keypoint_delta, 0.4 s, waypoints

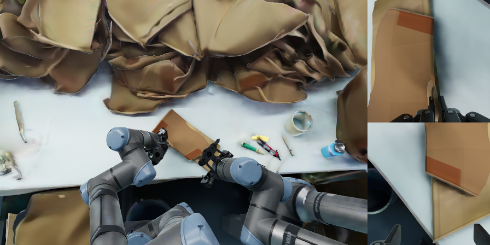R 136 1012 130, -20 97 15, 60 0 80, 88. L -44 1058 236, 44 88 15, -55 40 -73, 9. Camera 1096, 3 95 30, 100 -3 0

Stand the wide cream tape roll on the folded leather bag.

R568481565492501557551496489 L500500500505497506495504493
